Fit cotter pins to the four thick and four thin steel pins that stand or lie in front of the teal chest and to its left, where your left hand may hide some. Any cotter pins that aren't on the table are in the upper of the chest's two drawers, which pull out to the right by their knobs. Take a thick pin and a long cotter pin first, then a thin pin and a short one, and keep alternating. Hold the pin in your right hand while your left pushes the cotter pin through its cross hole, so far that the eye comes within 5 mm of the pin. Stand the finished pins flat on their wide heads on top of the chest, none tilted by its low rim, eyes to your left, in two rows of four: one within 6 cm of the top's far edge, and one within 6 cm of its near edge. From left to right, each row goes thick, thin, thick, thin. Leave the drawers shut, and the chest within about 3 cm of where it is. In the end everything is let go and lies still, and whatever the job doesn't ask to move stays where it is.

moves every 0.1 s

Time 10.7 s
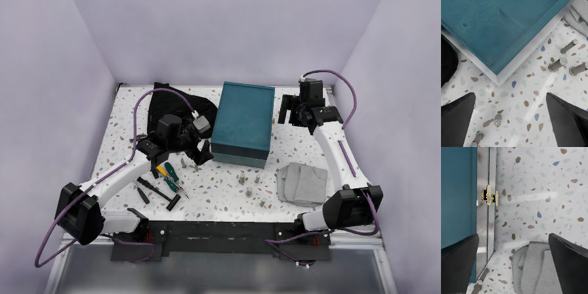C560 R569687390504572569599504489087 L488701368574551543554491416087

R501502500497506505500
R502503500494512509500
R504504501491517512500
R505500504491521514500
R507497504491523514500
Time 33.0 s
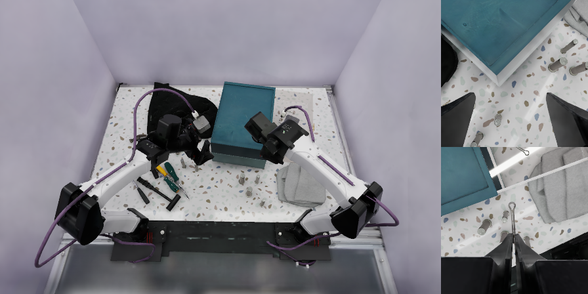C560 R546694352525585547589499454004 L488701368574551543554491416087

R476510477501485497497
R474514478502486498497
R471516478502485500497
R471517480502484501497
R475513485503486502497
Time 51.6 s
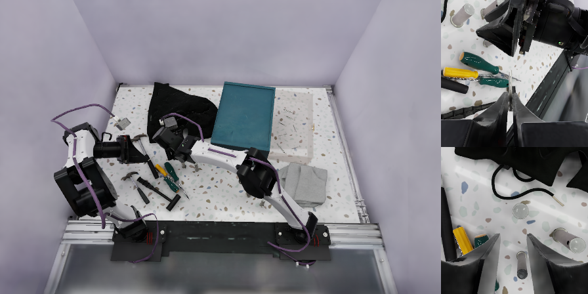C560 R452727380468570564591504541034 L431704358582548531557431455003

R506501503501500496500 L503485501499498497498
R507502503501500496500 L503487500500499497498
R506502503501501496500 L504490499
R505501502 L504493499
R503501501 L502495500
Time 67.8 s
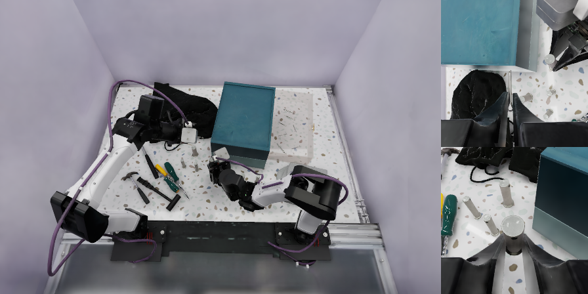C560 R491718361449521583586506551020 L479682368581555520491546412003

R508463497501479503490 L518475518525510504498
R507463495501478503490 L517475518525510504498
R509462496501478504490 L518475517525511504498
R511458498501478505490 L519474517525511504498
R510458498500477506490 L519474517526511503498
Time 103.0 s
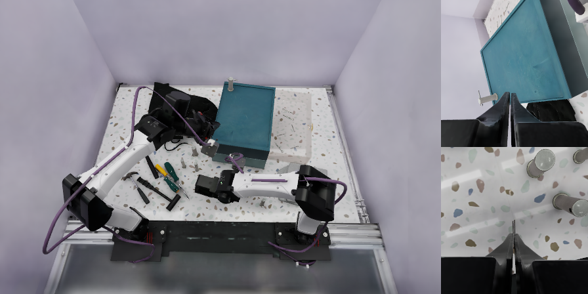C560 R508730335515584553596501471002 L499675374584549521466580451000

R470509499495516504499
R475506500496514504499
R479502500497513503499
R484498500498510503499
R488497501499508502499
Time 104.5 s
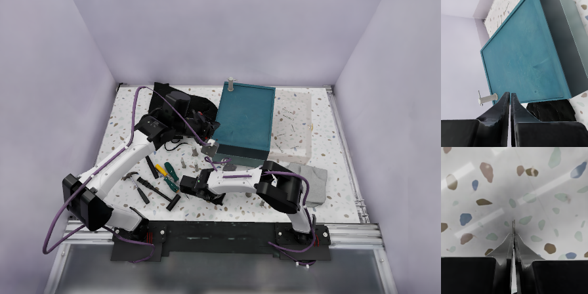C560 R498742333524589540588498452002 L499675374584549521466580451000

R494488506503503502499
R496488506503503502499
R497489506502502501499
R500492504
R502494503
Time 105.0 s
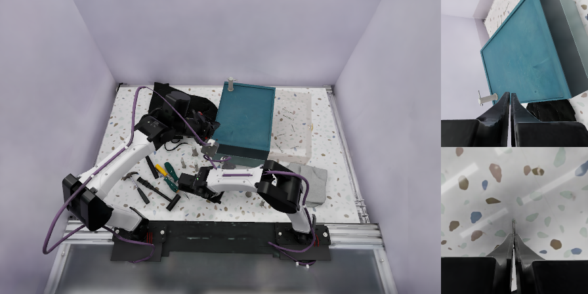C560 R497740335523589540587500450002 L499675374584549521466580451000

R502497502
R502498501
R500499502
R500499502
hold
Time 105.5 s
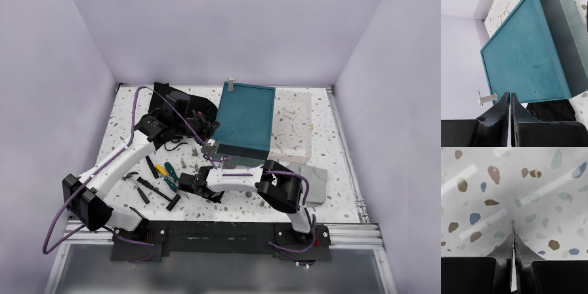C560 R497740335524588540587499450002 L499675374584549521466580451000

hold
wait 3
R499503499
R499507498501499501499
R499509498
R500510498
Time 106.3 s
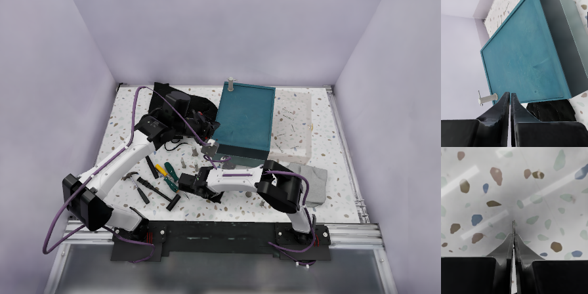C560 R497740335523588541587501450002 L499675374584549521466580451000

R501508497
R501507497
R502506497
R502506497
R503506496499499499517
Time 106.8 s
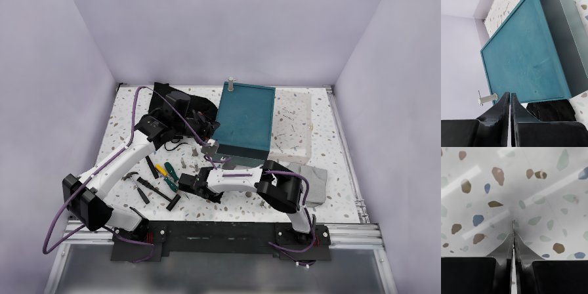C560 R496741336522588542587502450003 L499675374584549521466580451000

R503506496499499499517
R503505496500499499514
R500503497
R499501499
hold
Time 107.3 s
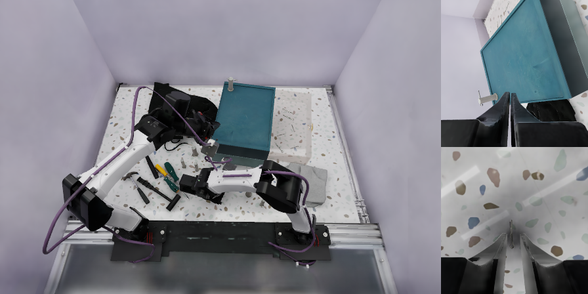C560 R497742335523588542587501450018 L499675374584549521466580451000

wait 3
R500497499
R500494499
R500492499
R500489499
R509480496502497499500 L502507494496494498500
R517471493505494500500 L503514487492487497500
R528468487508490499510 L503519483490483496514
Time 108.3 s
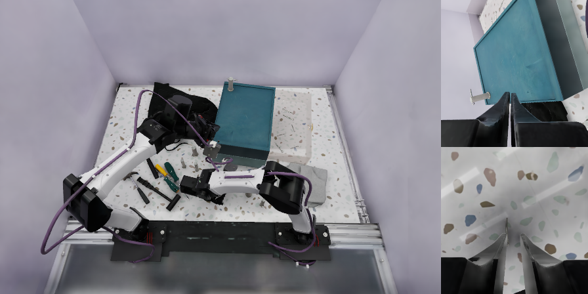C560 R500739334522587544588502452019 L500681372583551523467577445000

R538470483509487497510 L504513481491482494513
R541477482509486495507 L503505486492481492512
R541483481508485494500 L502505490493481491500
R541485480507486495500 L503507490492481491500
R540484479507486496500 L503509489492481490500
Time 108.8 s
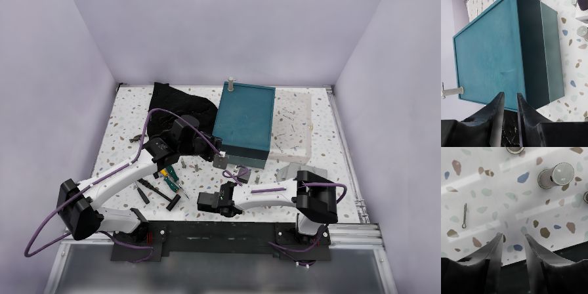C560 R514732325516581556595503469027 L501689364580552531481571432013

R529486486505490497500 L502502494495485491500
R529487487505490498500 L501502494495485491500
R533488486505489498500 L501502494495484490500
R542487482506487497500 L501507489494483490500
R532487486505490498500 L501504491495486492500
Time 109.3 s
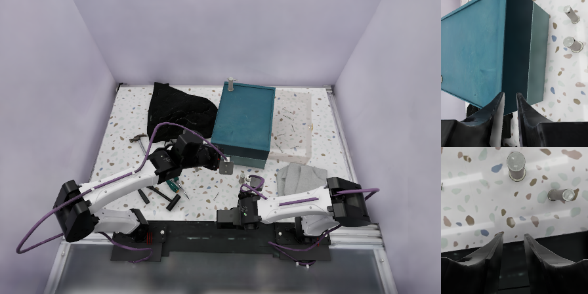C560 R526727317505578562599504486027 L502696358577551539495565424013

R534488495506490497500 L500505492495484491500
R540491503508489496500 L499507492494482489500
R542493505509489495500 L499510489494483490500
R535499510508488496500 L497515487492480489500
R526507516508489495500 L496517487491477487500
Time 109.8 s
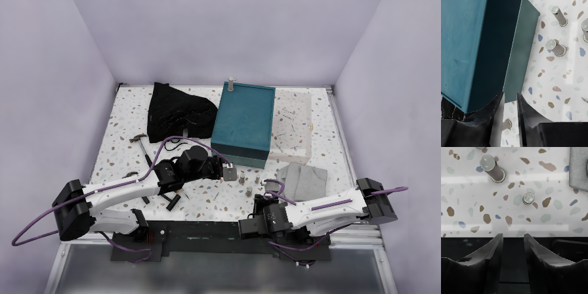C560 R538725316496573568600506500027 L502705352572552546510558419013

R519511515506492494500 L497510491493481488500
R508505510504495496500 L495513490492479488500
R498499506503497498500 L495513491491477487500
R497499504 L495520486489475487500
R498499504 L494525484488474487500
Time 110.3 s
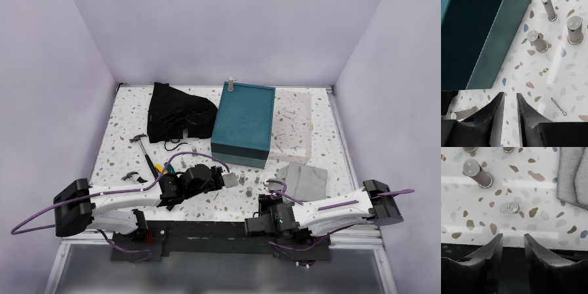C560 R542727318495571570600501506027 L500716345566553554531546417013

R499499503 L494524488487472487500
R499499503 L494524489487471487500
L495522490487471487500
L496520490487471487500
L496519491487471487500
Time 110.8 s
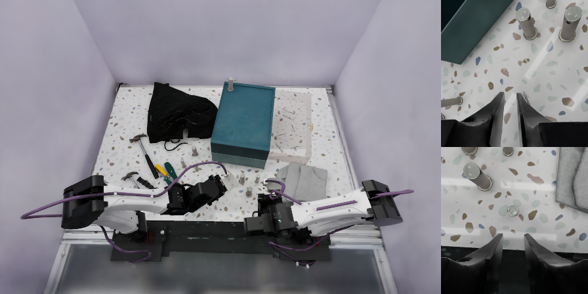C560 R542727319496570571600499506027 L499726338555557561557528423013

L495519492487471487500
L493520493488473488500
L493518494490475489500
L493516495492479491500
L493511497495484494500
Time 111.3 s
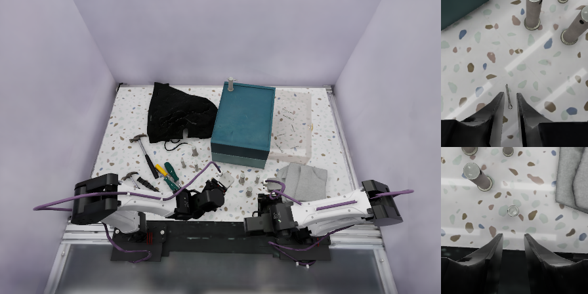C560 R542727319496570571600499506027 L498734334546561565577510437013

L493510499496487496500
L493509501498489497500
L493510501498490497500
L493510501499491498500
L494509500499492497500
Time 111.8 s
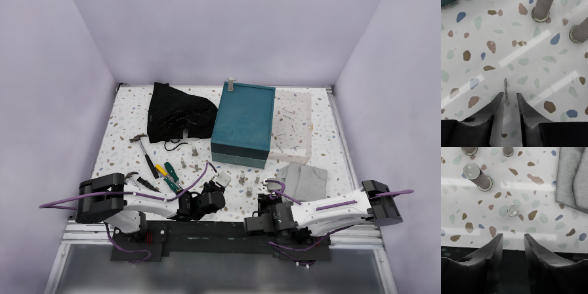C560 R542727319496570571600499506027 L497738334541563566583504444013

L497507501499492496500
L497504501500493497500
L498501502501494497500
L498499503502495498500
L498498503503496499500
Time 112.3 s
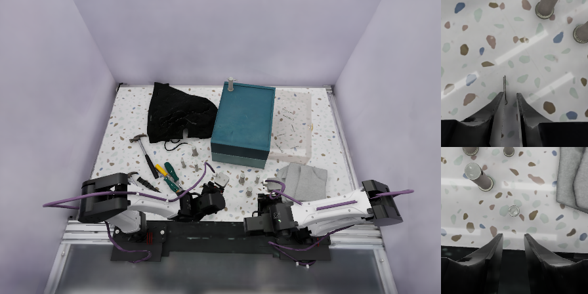C560 R542727319496570571600500506027 L497740333540564565585500447013

L498498503503497499500
L498498503503497500500
L498499503502498500500
L498499502
hold
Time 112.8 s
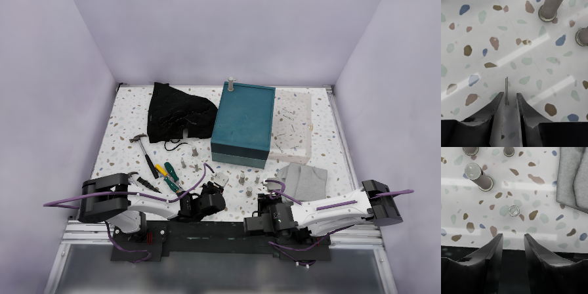C560 R542727319496570571600500506027 L496739334539562568586501449013

hold
hold
hold
hold
R500505504 L497502498
R499509509 L495504497
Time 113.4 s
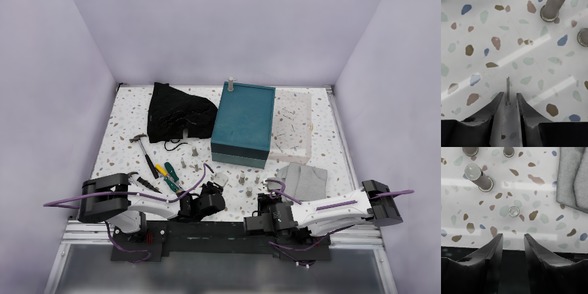C560 R541727320496570571600500505027 L496740334539562568586502450013

R499514513 L495506497
R500518513500499500500 L498506498
R501520513 L501506499
R499519512500497500500 L503509499
R498518511499496500500 L503507500
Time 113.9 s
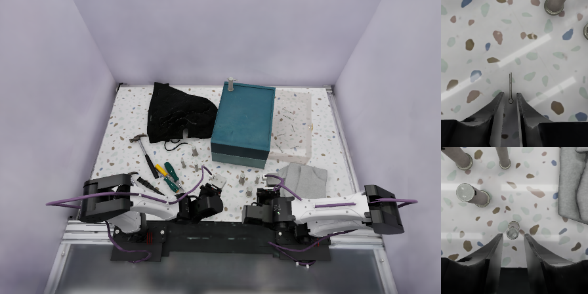C560 R542731326499570572600500502027 L495742333539561569587501450013

R497518510499496500500 L500507499
R497514505499496500500 L497507498
R497511500498495501500 L496508497
R497509496498495500500 L496507497498501502500
R500509496497497500500 L496508497498501502500
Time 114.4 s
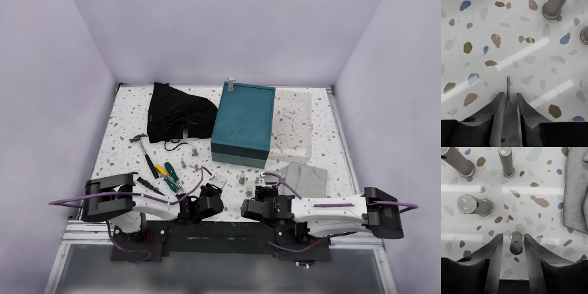C560 R541733329497569573600501504027 L496742334540560569587499450013

R501509496497498500500 L496508497498501503500
R502509495497498499500 L496507497498501503500
R502508496498498499500 L496507497498501503500
R501505497 L496507496498502503500
R500502498499499500472 L496507496498502503500
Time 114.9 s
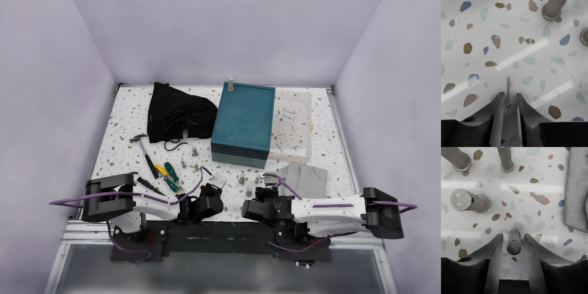C560 R541735328496570571600500505022 L496742334540559570587499450013

R499501499499499501472 L496507496498502503500
R499500499500500501484 L495507496498502503500
R499500500500500501487 L495507496498502503500
R500500500500500500487 L495507496498502503500
R500500500500500500487 L495507496498502504500
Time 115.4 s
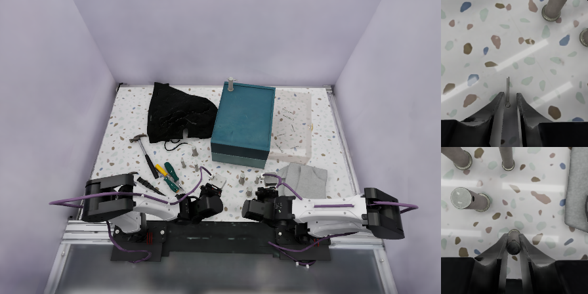C560 R541736328496571571600500506014 L496742334541559570587499451013

L495507496498502504487
L495507496498502504487
L496507496497502504493
L496507496497502503500
L496507496498502504500
L496507496498502503500
L496507496498501503499
L496507496498501504499
R502490505500502500490 L496502496498501504500
R505481509501504500490 L496496496498501503500
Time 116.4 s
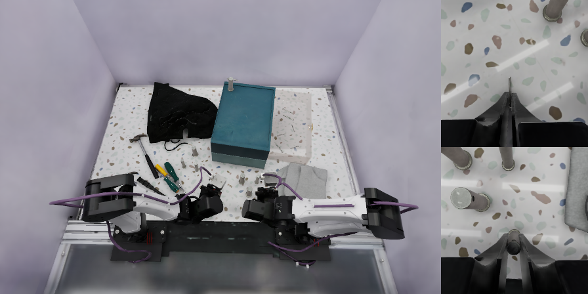C560 R541735328496571570600500505014 L496742334540559570587499451002

R510479522501508500490 L493484500496504500500
R513479532501512500490 L489472503494507498500
R512488533501511500490 L488461511491512493499
R506496527501507500490 L489454521491515489499
R497498518 L495463517493514490499
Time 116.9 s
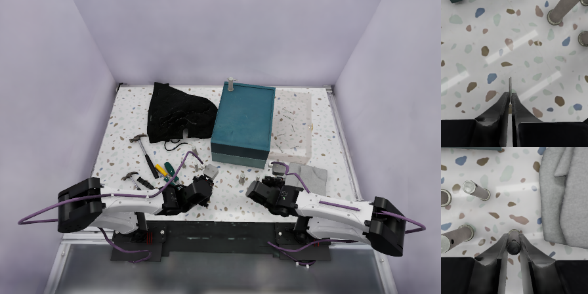C560 R548733337507571570599500490014 L489733338547564560584489446002

R494498511 L497466515493518491499
R495498506 L499466514492522491499
R497499504 L503465514494519490499
R499499503 L506450520496518486499
R499499503 L510443518497521485499
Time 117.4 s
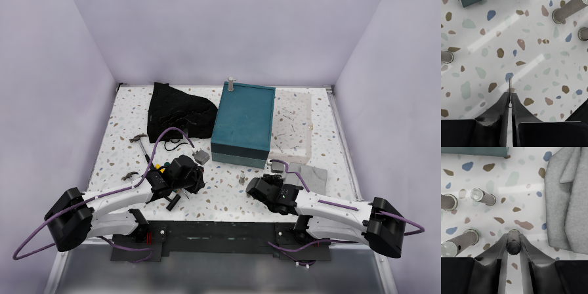C560 R546732339506571571600501491014 L483729343558571541575475439002

R500499503 L508444518497520485499
L503441522498518486499
L501444517496520487499
L498443517495520488499
L495441519495519486499
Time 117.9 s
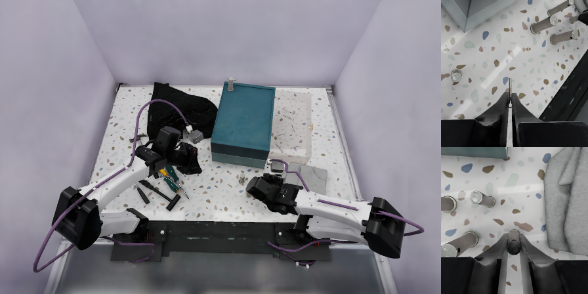C560 R547732339506570571600500491014 L481713352570567523562458434002

L494443514495520486499
L495450509496519487499
L496454506496518487499
L497459503497517487499
L496462503497515488499
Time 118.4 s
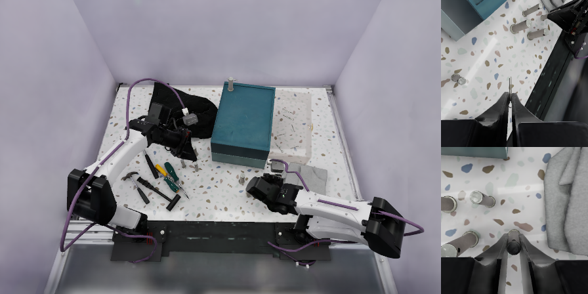C560 R547732339506570571600500491014 L478702358579561502546442433002

L497465503499512489499
L498470502501510490499
L499472502502509490499
L498473503501508490499
L498473506501507489499
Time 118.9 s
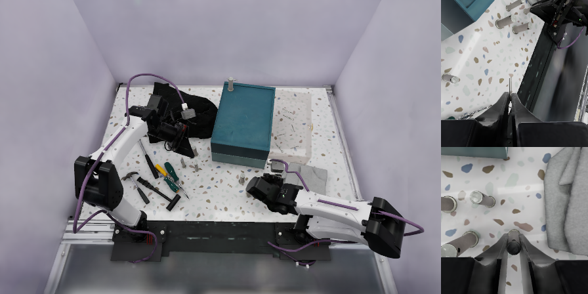C560 R547732339506570571600500491014 L476697358582556490537434435002

L497473506501507489499
L497473506501507489499
L498474504502506490499
L500477503504504491499
L501479501505503492499
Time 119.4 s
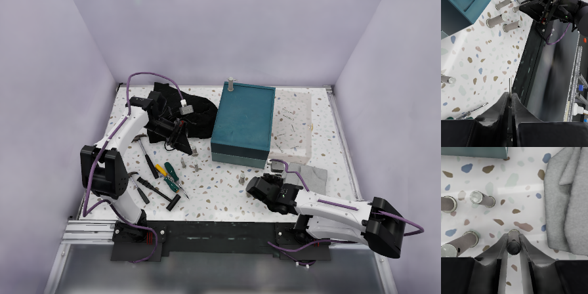C560 R547732339506570571600500491014 L475695359584550482529428437002

L502480503506502493499
L502481505507501494499
L502482507507500494499
L501485506506500495499
L501489503505500496499
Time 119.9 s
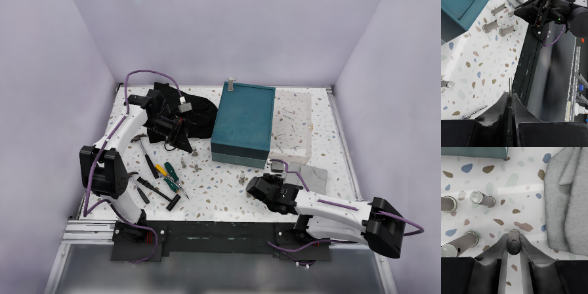C560 R547732339506570571600501491014 L475692360587547482525429435002

L500493501503500498499
L500496499
L500497499
L500497499
L500498499
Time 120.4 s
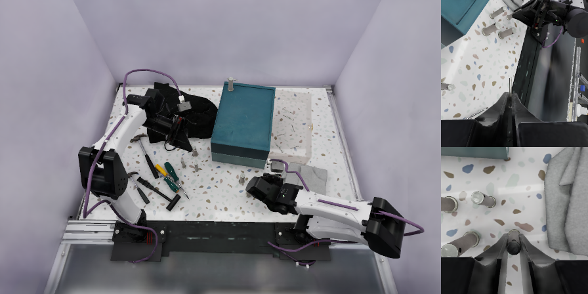C560 R546732339506570571600501491014 L475690360587546483524430433002

hold
hold
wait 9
R500503499
R500506499
R500508499
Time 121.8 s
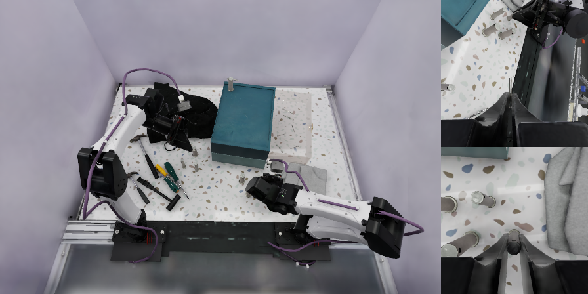C560 R546732339506570571600500491014 L475690360587546484524430433002

R500510499
R500512498
R502513497
R503513497
R504511496
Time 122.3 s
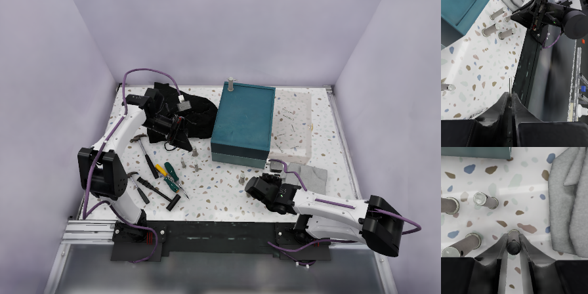C560 R545733340505570571600502491014 L475690360587546484524430433002

R504509497
R504509496
R505509496499500498527
R504508496499500498527
R503504498500500499524
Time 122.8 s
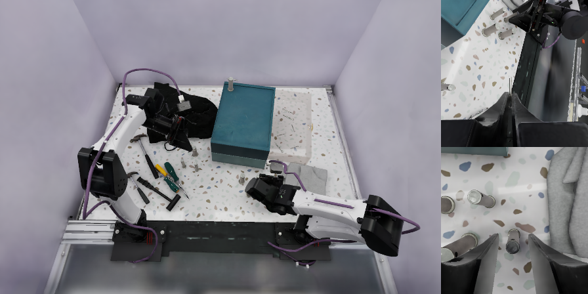C560 R546735339506571571600501490039 L475690360587546484524430433002

R502503499
R502502499
hold
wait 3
R500497499
R500495497
